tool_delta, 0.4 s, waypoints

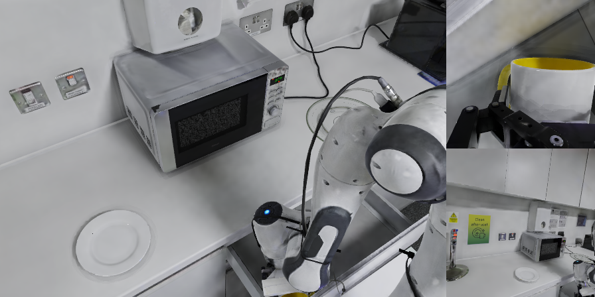R 201 1035 427, 29 95 -10, -96 29 -4, 88. Camera 869, 0 73 68, 100 0 0

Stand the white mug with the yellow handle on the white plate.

R500502497498498501472
